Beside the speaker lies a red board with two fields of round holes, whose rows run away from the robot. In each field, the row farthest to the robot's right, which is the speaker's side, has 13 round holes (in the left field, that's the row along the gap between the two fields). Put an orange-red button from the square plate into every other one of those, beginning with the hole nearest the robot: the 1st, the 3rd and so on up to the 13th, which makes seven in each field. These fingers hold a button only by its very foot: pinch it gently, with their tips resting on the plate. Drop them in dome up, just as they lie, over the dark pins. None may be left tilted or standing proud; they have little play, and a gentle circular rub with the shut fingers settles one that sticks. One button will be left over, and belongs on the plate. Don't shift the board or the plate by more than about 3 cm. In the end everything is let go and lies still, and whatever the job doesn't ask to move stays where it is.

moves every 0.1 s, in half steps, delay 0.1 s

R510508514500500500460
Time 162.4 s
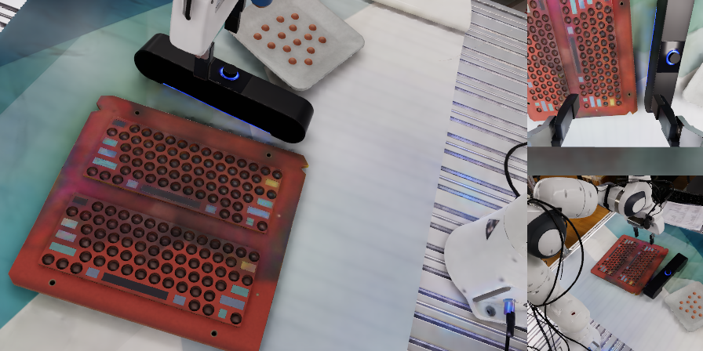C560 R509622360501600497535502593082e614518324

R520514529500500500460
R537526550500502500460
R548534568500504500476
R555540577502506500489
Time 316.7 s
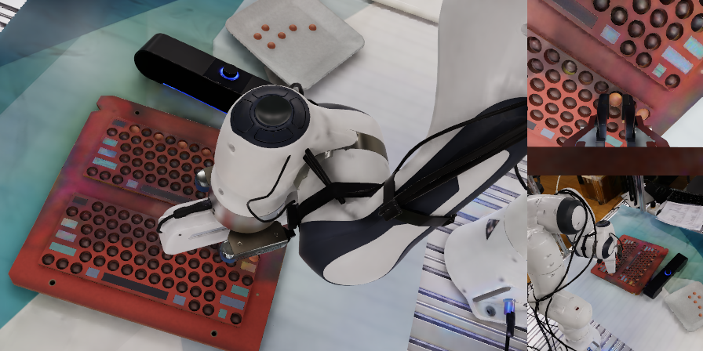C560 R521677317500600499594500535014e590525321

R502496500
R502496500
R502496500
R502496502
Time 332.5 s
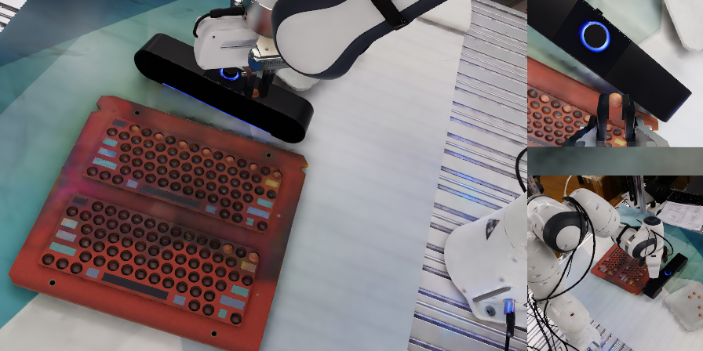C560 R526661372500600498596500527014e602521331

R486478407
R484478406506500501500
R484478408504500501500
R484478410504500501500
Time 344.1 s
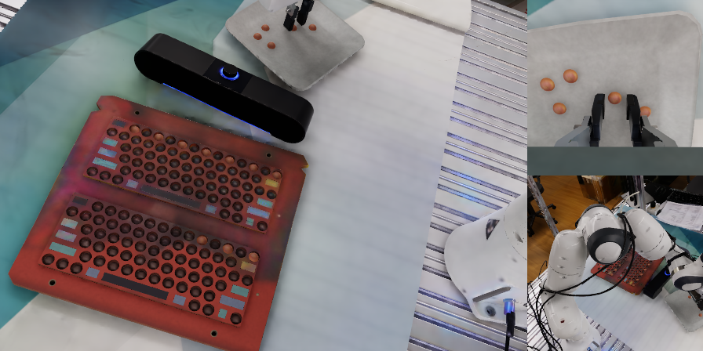C560 R548680435500600500578500563024e589538360

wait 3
R502502498
R502506498
R502508498
R502512498
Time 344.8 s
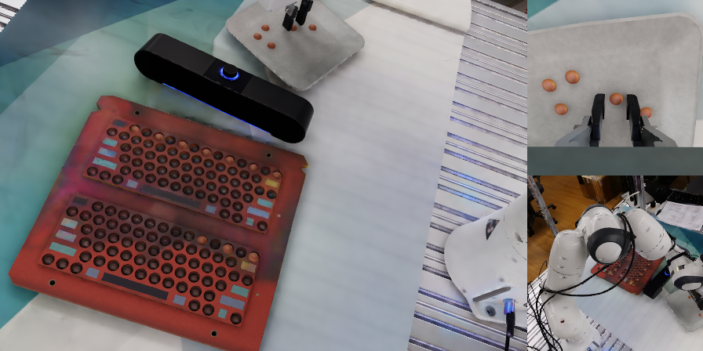C560 R548680435500600500578500563024e588538360

R502512498
R502512498
R500510498
R500506500
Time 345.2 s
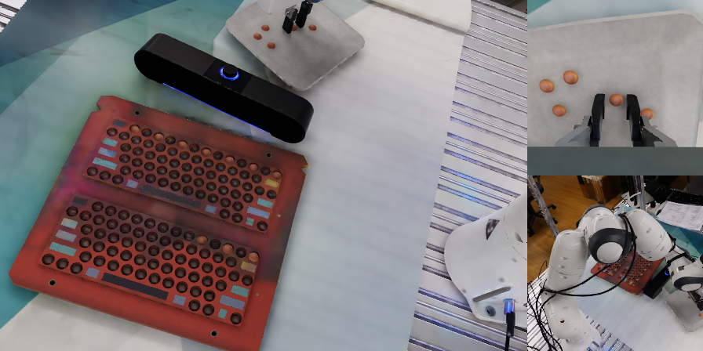C560 R548681435500600500578500563024e588539361

hold
hold
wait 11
R500502498500500500487
R500502498500500500487
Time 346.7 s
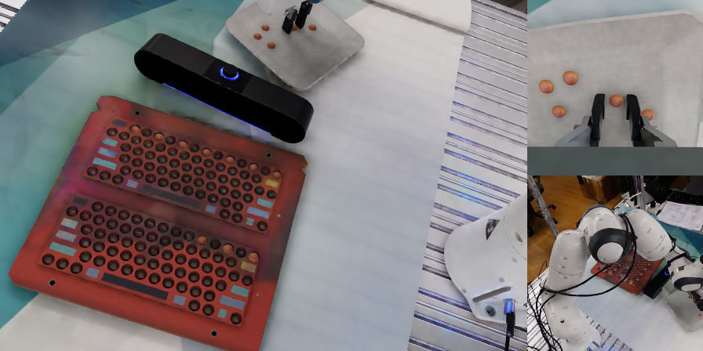C560 R548681435500600500578500563017e588539361

R500502498500498500494
R499500496
hold
hold
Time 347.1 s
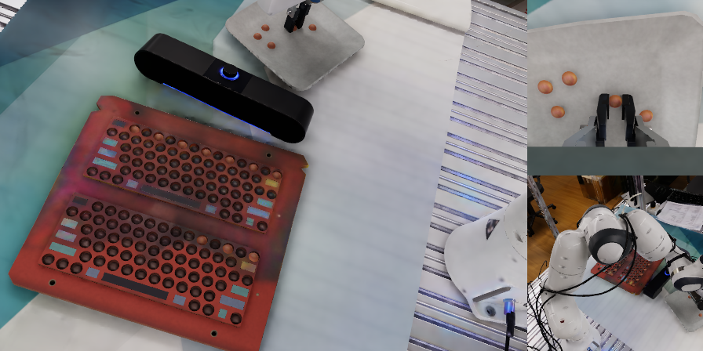C560 R548681435500600500577500564014e588539360

R501500496500500500506
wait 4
R501488496
R501476496
R498446490
R496418485
R492394470500504498500
R493382454498506498500
R494386434499510496500
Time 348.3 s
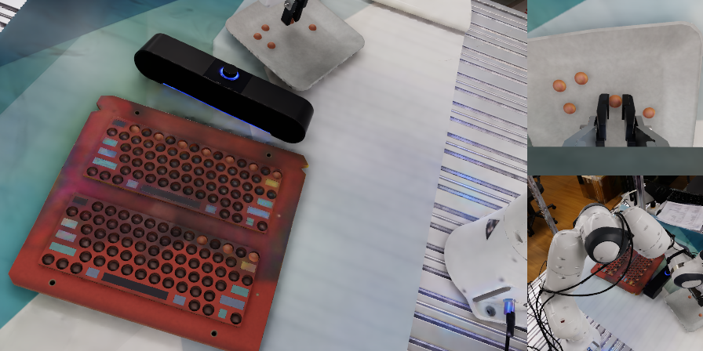C560 R544673434498600501577501564014e590535357

R494398418499512496500
R494418406499514496500
R493434400499514496500
R492450398499514494500
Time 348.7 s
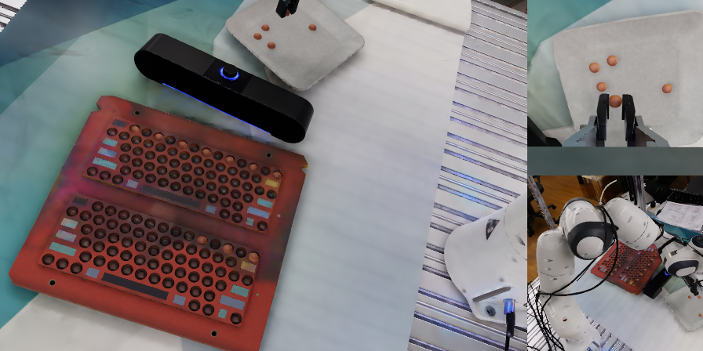C560 R539663424498600501580501560014e595529349

R492460398499514494500
R492466398499516494500
R489470399499516496500
R487472401501516496500
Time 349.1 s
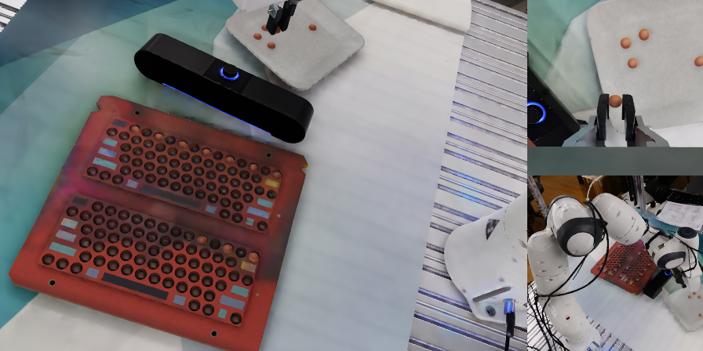C560 R535661409499600500583501555014e597526342

R485472403500514498500
R485474403502514498500
R482474404502514498500
R482474406504516499500
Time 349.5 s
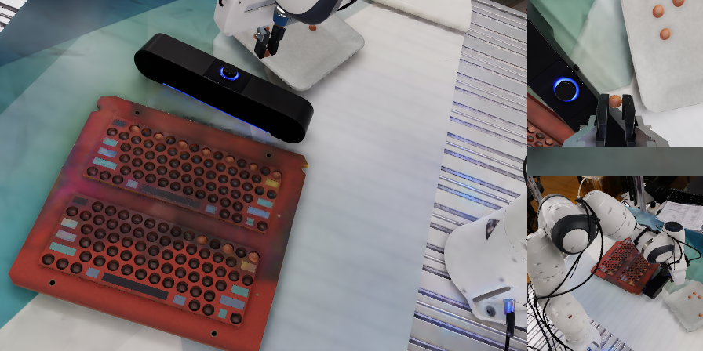C560 R530661395500600498586501551014e598524338

R482474408504516499500
R480476410504516501500
R480476410504514501500
R479476412504514501500
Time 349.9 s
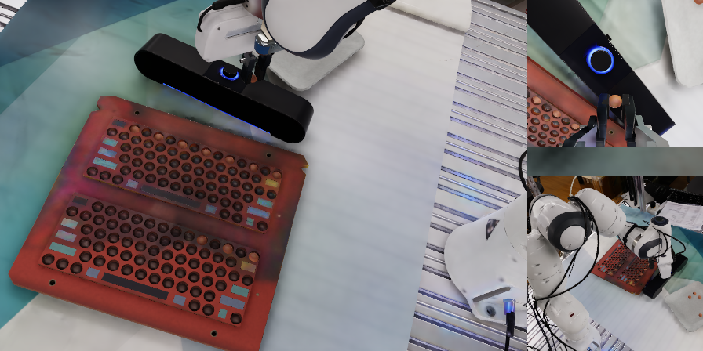C560 R524661380500600498589501545014e599523334

R481476412504514499500
R479476414504516499500
R479478414504516501500
R479478414504516501500
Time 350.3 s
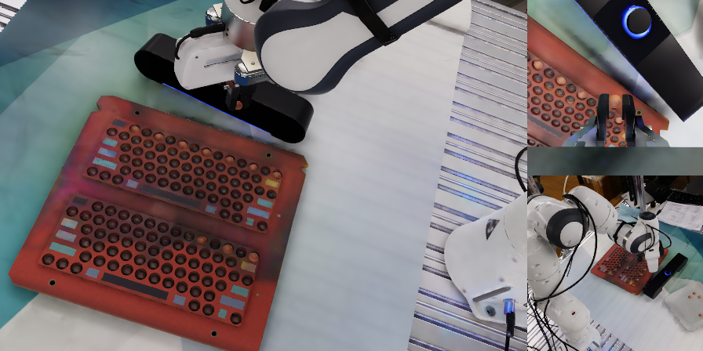C560 R519661366500600498592501540014e599522330

R481478414504516501500
R479478416504516499500
R479478416506514499500
R476478417506514499500
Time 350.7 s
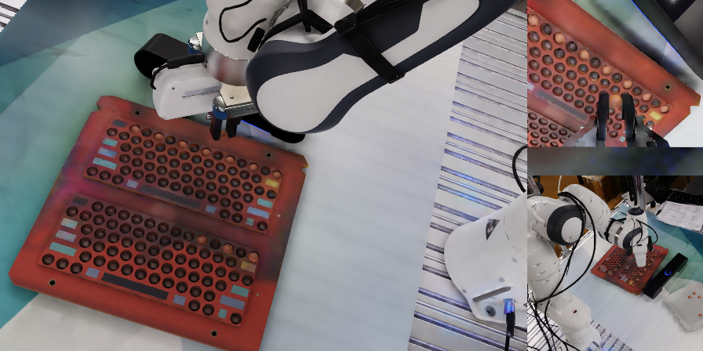C560 R514661352500600498594500535014e598522327

R474480419506514501500
R472484421504514501500
R468488422504514501500
R465500426504512499500
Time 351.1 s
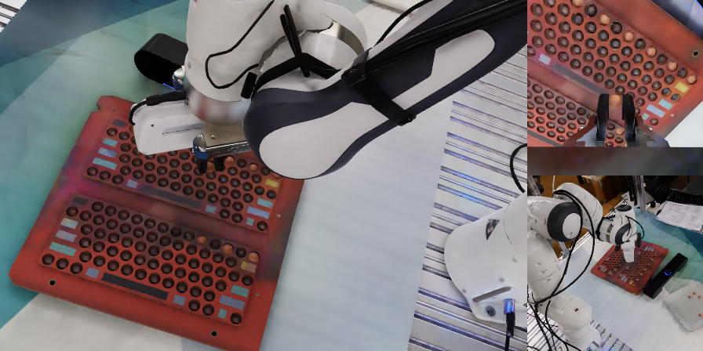C560 R510661337500600498595501530014e597522324

R463514427504510499500
R465534438504508499500
R467546450506506499500
R472542469506504499500
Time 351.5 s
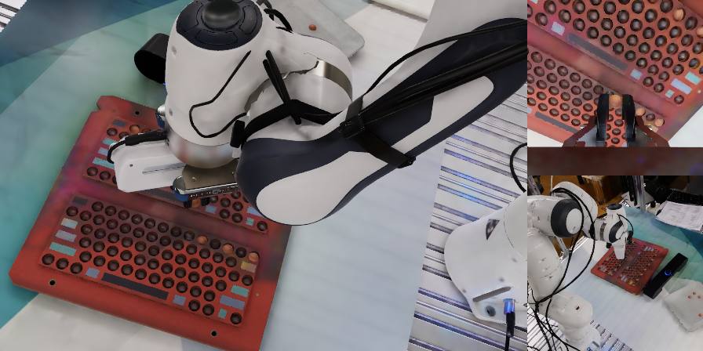C560 R506665325500600498596501527014e592524322

R478540484506504499500
R481534495504504499500
R484528502504504499500
R485524504504504499500
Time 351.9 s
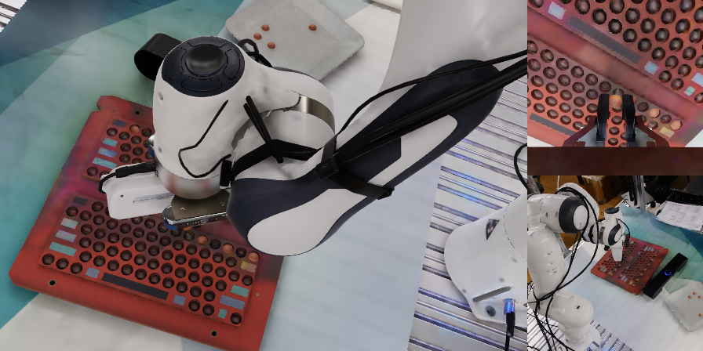C560 R505672322500600498596500527014e586527322

R488518502506504501500
R488514502506504501500
R490506502
R489500504
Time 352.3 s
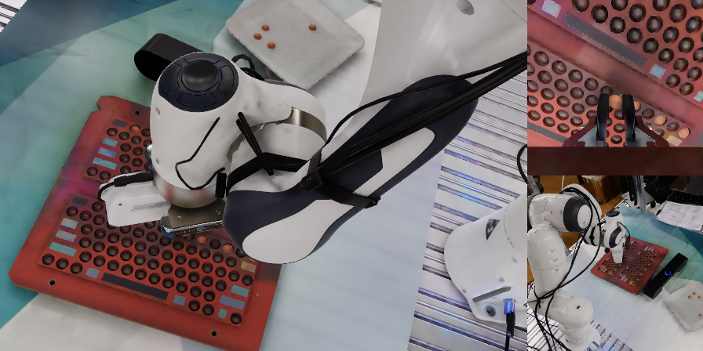C560 R504676321500600498596500527014e583529322

R489498506
R485498508
R480500509
R480498509
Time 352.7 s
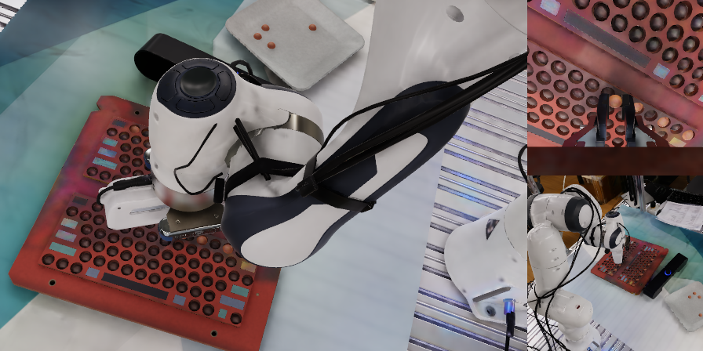C560 R504677321500600498596500527014e581530322

R485496508
R489494508
R491492509
R491490509
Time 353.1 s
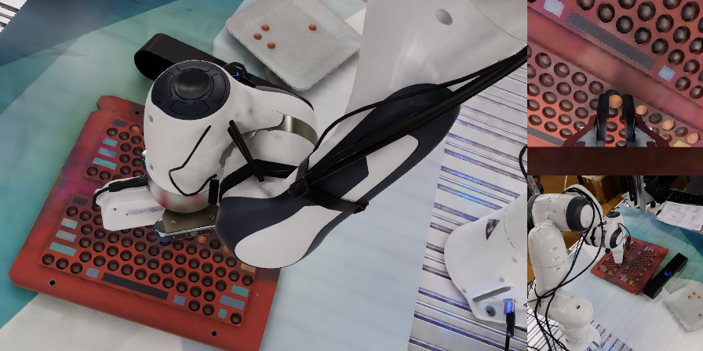C560 R503678321500600498596500527014e580531322

R491490509
R495490507
R499494508
R501496504
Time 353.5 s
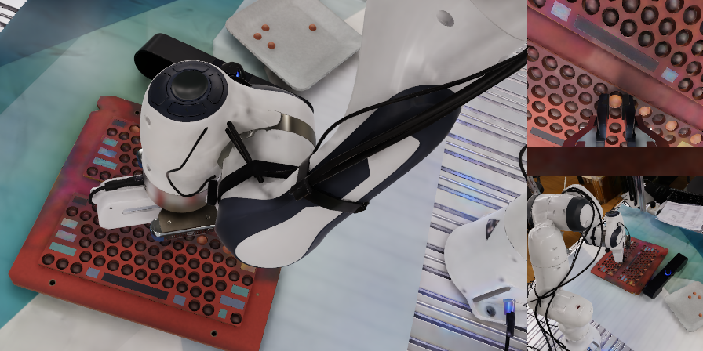C560 R501677322499600500597501526014e580531321

R504496503
R504496501
R504496501
R504496501
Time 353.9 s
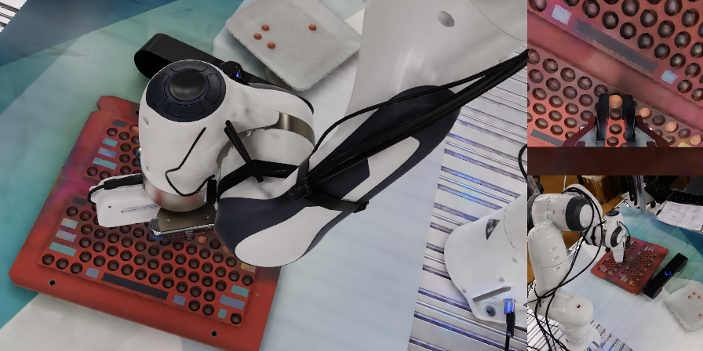C560 R501677322500600500597500525014e580531321

R504498501
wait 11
R502500500
hold
hold
hold
hold
hold
hold
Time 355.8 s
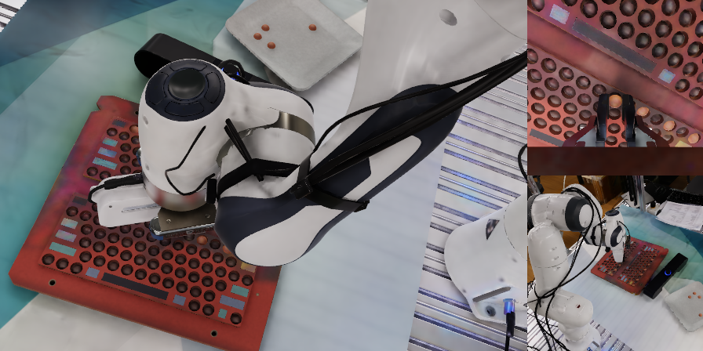C560 R502676322500600500597500525014e581531321

R500498500
R498498500
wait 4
R500500498498498500514
R502500498498498500509
R501470504
R503440509500496500500
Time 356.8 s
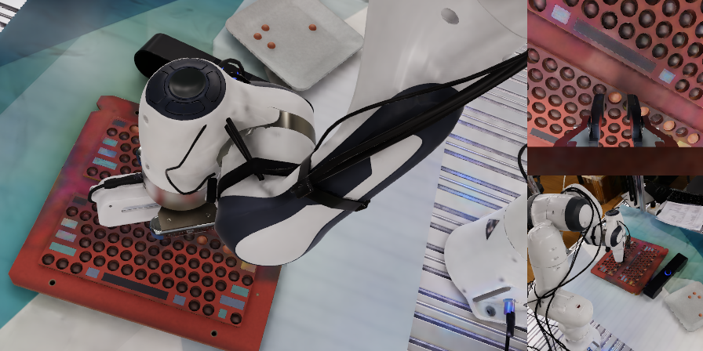C560 R502676323500600500597500526024e582529321

R508420524500490500500
R515410537498484500500
R526420557498476500500
R534436568498470502500
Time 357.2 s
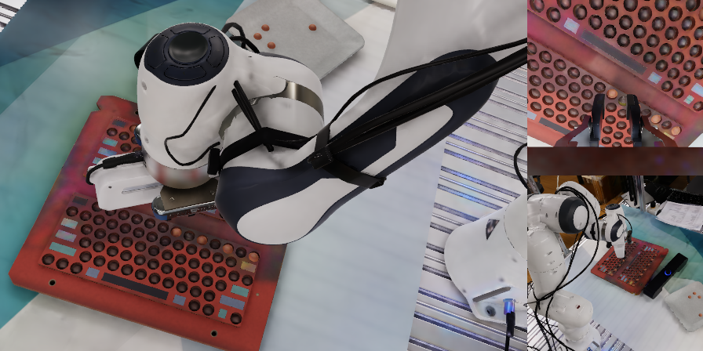C560 R502664328501600501594499533024e589526322

R539456577498464502500
R540472579498460500500
R540484581498458500500
R538492583498456500500
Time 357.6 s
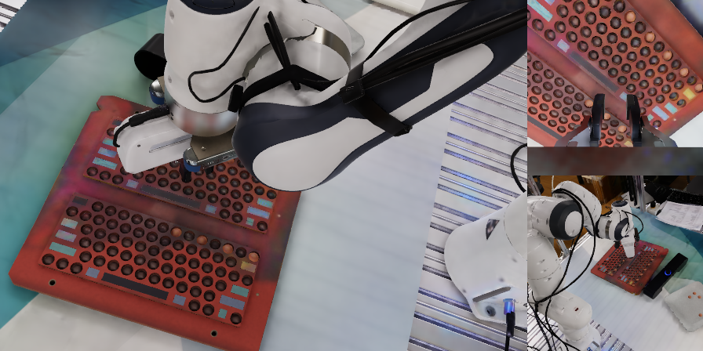C560 R508659341501600501586499551024e597522325

R536496582498456502500
R534498584498454502500
R532500584498454502500
R529500585497456504500
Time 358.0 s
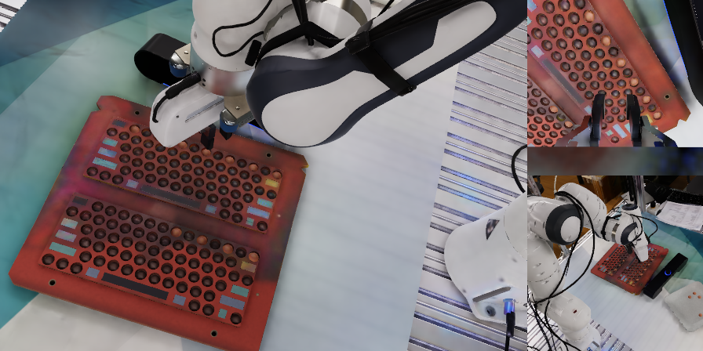C560 R514658355502600501571498570024e600521327

R527500585497456504500
R527498585497456504500
R525498585497456504500
R525498585497456504500
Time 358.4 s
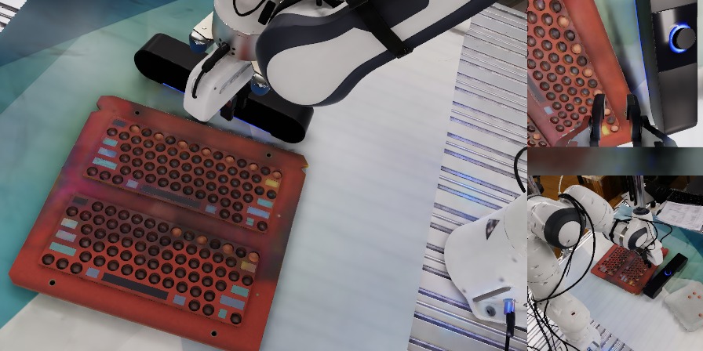C560 R520658368502600501553498585024e601521330

R523498587497456504500
R521500588497456506500
R518500590497456506500
R514500593499456506500
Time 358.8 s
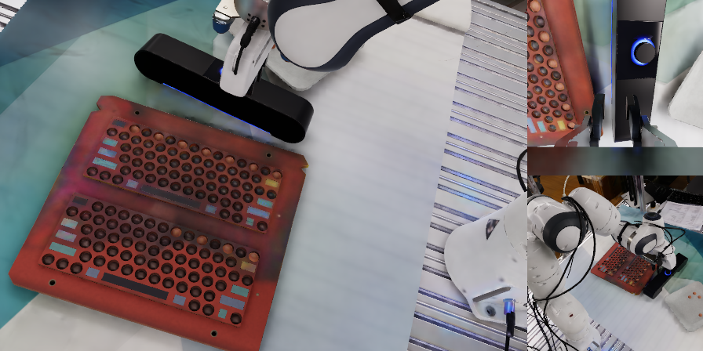C560 R526658381502600500532499595024e602521333

R512500595499456504500
R511504597499456504500
R511508599499454504500
R511512601498454502500
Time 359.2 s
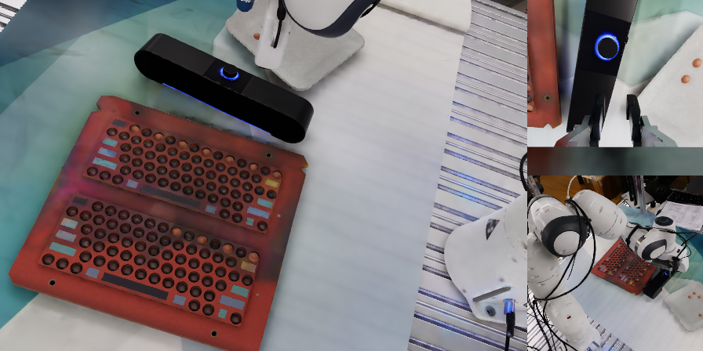C560 R532657394501600501509499600024e603522336

R511520601498458502500
R509528601498460502500
R507542596498468502500
R508554594498474500500
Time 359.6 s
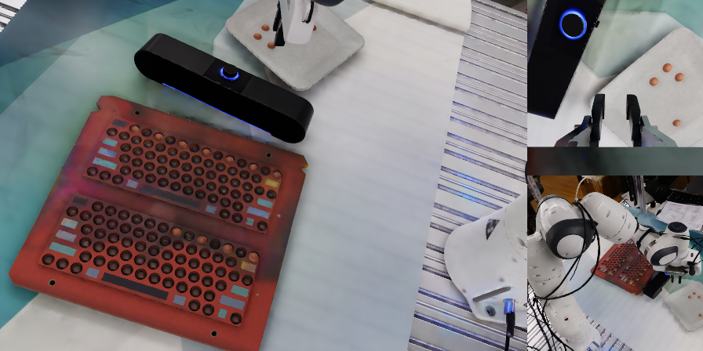C560 R537658407500600500488500599024e601524341

R501570583500482502500
R495578572500488502500
R487570559501494504500
R481568546
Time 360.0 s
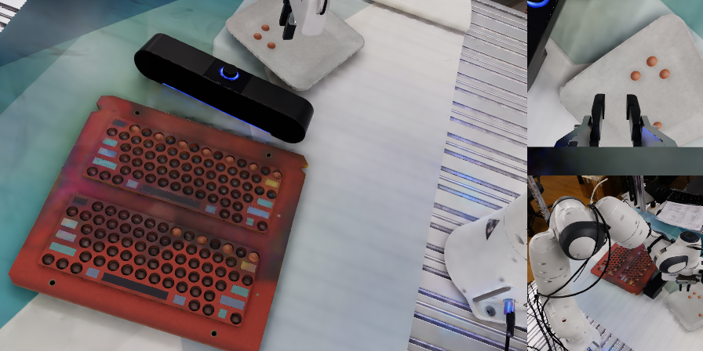C560 R541666416502600499480502598024e597527348

R478560535
R477556529
R476550525
R476544523
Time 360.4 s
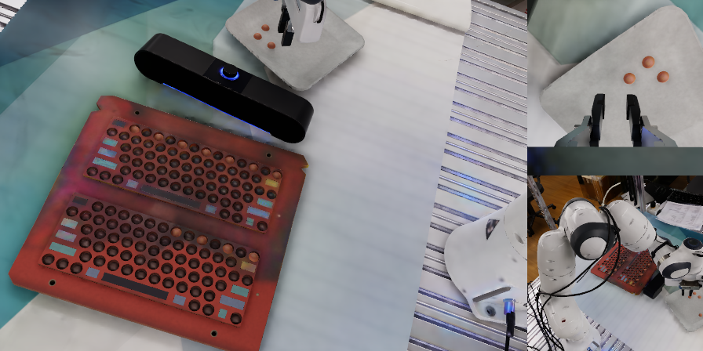C560 R541673418502600499479502598024e593531352

R476538523
R476530523
R479526521
R479526521503502505500
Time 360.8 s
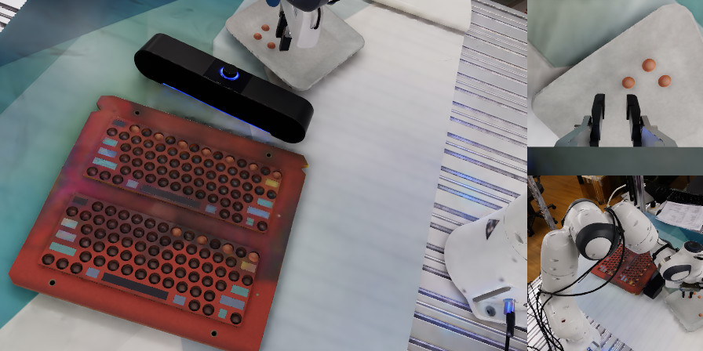C560 R541676419502600499479502598024e591533353

R474526522503502505500
R472526526503502505500
R472526526503502507500
R472522522503502507500
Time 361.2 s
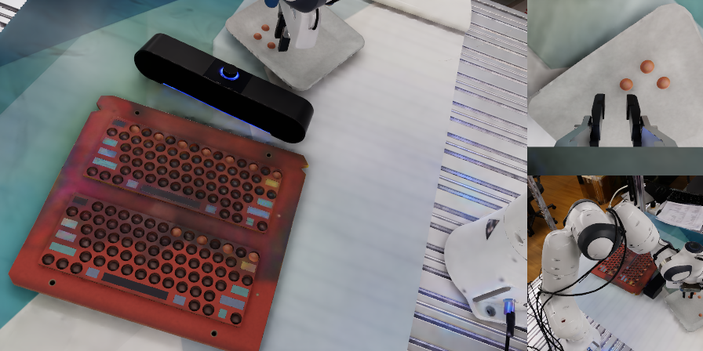C560 R541677420503600499479502598024e591533354

R475520520503502507500
R477518519503500505500
R479518517503500505500
R479518517
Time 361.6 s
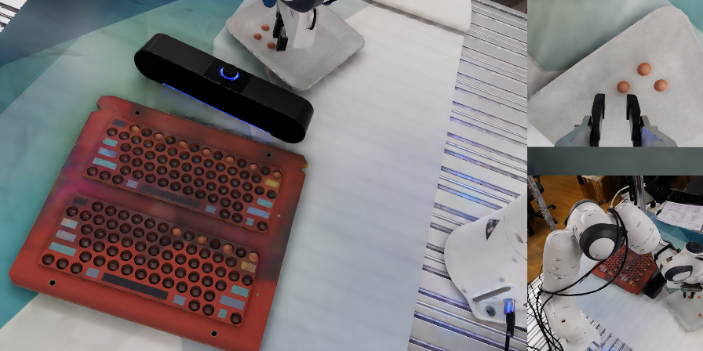C560 R540677420502600499479501598024e590534355

R482516513
R488512510
R495508507
R497502504
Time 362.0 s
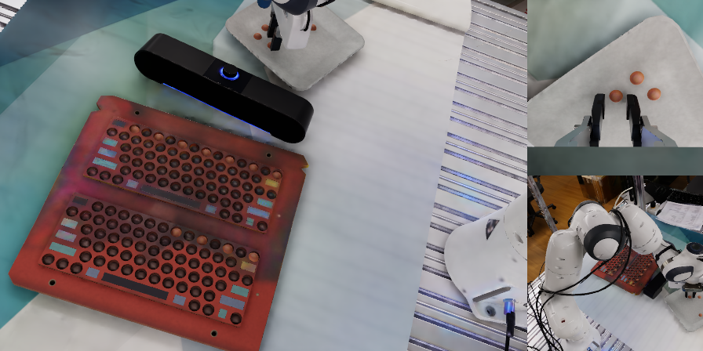C560 R538680422501600500479500598024e588536356

hold
R500494498
R503496496
R503496496
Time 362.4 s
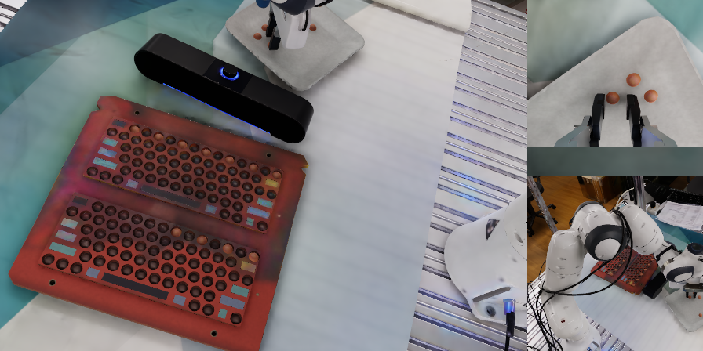C560 R537680423500600500479500598024e588536357

R503496496
R503496496
R503496496
R503496496
R503496496
R503496496
R503496496
R503496496
R503498494
R505498495
R505500495
R503500496
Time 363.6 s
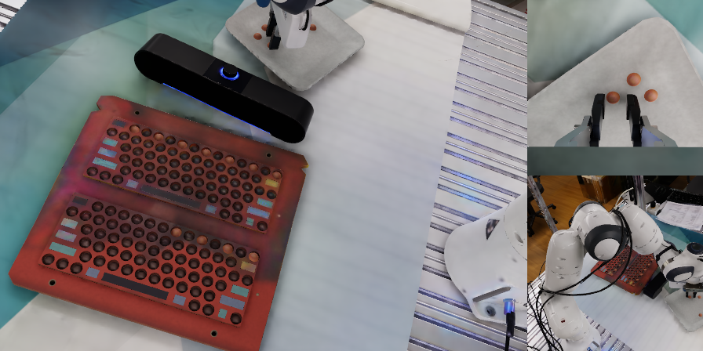C560 R537679422500600500479500598024e588536356

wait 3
R500504500
R500506500
R500510500
R500512500
R500514500
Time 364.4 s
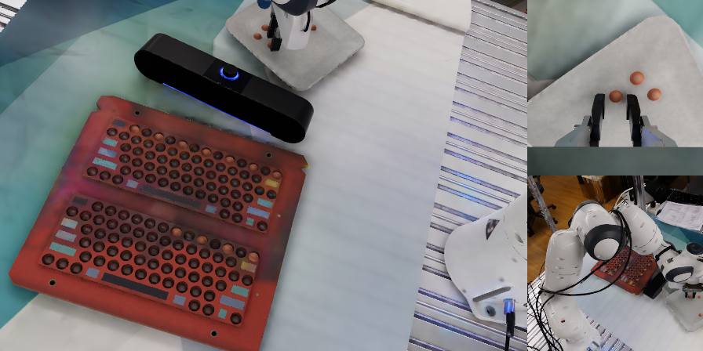C560 R538680422501600500479500598024e588536356

R500518502
R497516504
R497514506
R497514508
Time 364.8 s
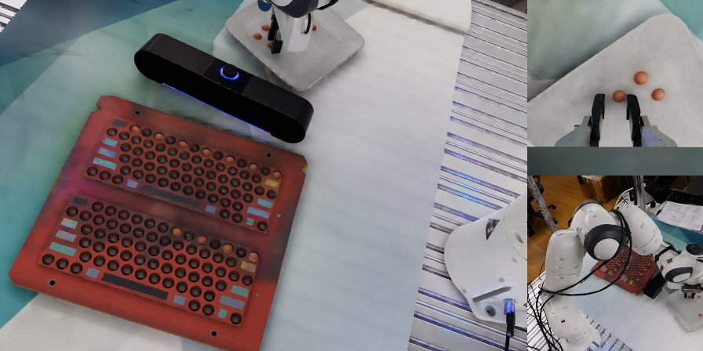C560 R538680421501600500479501598024e588536356

R497514508
R497514508
R497512508
R497512508
R497510508
R495506505
R495504505
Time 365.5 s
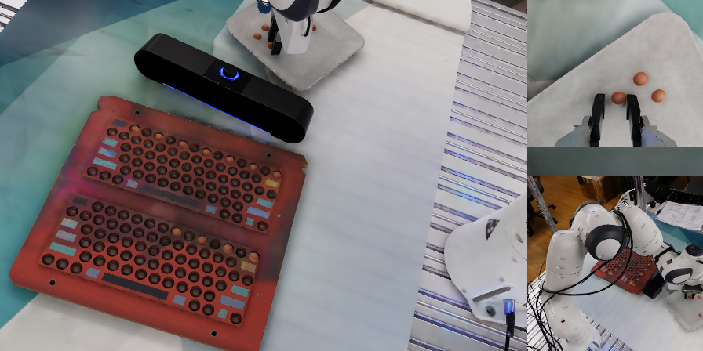C560 R538681421500600500479500598023e588537357

R495504503
R495502503
R498502502500500500487
R502500498500500500487
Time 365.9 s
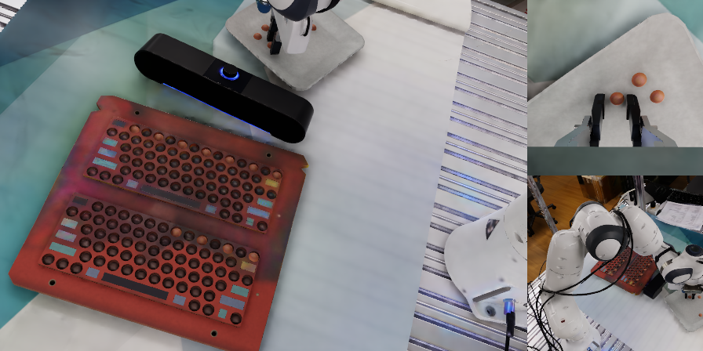C560 R538681422500600501479499598017e588537357

R503500494498500500494
R503500494
R503500494
R503500494
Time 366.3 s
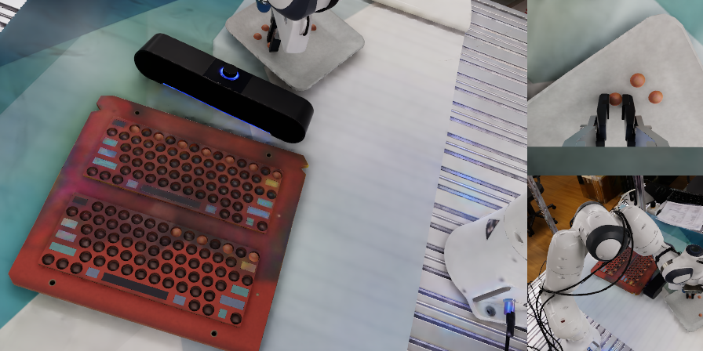C560 R538681422500600500479500598014e588536357

R503500494498500500506
R503500494
R503500494
R503500494
R503486494
R503472492
R500442488500504500500
R499414482498508500500
R493394465498516498500
R490384450498526498500
R487392429499534496500
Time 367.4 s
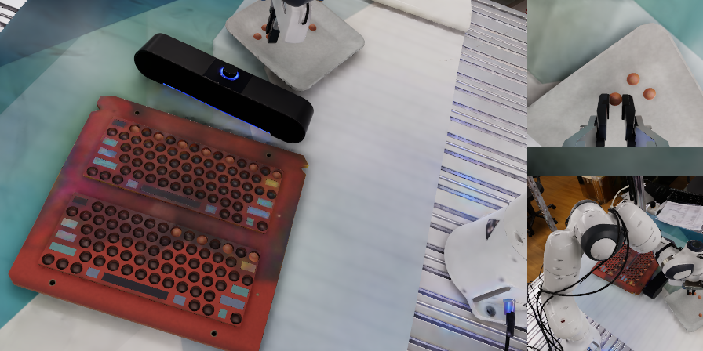C560 R534672421498600500485500599014e591533353

R489408415501540496500
R491428403501544494500
R493444400501548494500
R494460398501548494500
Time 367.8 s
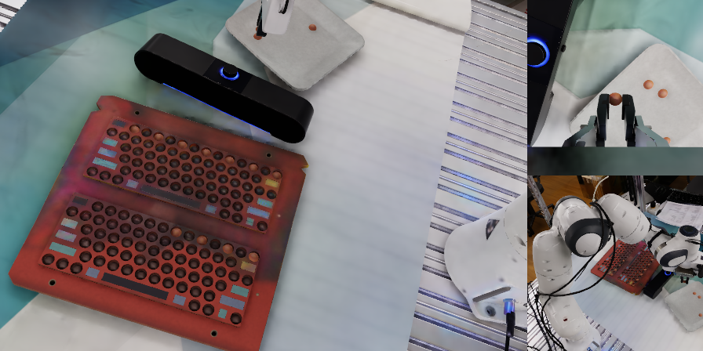C560 R528662410497600500505501600014e595528345

R494468398501548494500
R493476400501548494500
R491478401501550494500
R489480403501550494500
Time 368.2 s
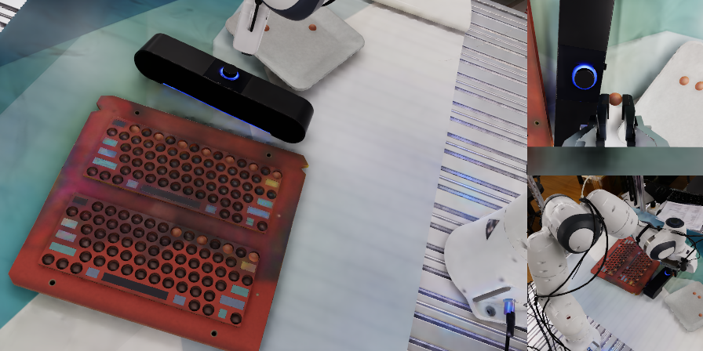C560 R522661396498600499528502596014e596525339

R487480403503550494500
R485480403503548494500
R485480403503548496500
R484480404503548496500
